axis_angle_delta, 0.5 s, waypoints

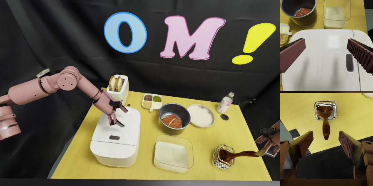R 304 -525 257, 1 0 -100, 87 -49 1, 56. L 442 75 263, -7 -57 -82, -99 12 1, 81. Base. Camera 60 -1 841, 70 0 -71, 1 -100 0

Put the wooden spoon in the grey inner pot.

right position: -0.2 -0.2 -6.5; rotation: 0.02 0.08 1.00 4.3; gripper: 5.5
left position: 0.0 0.0 0.0; gripper: 8.1
base: 0.0 0.0 0.0
